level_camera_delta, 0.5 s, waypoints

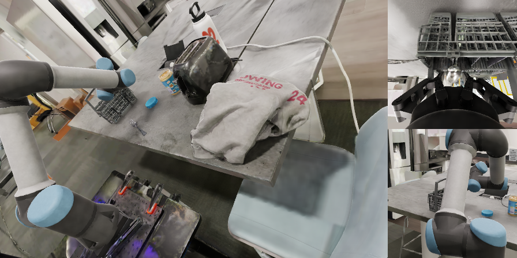R -801 362 1075, -64 58 51, -62 0 -78, 51. Camera 501, -36 60 71, 86 52 0

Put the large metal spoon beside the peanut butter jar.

R500500500500500500459
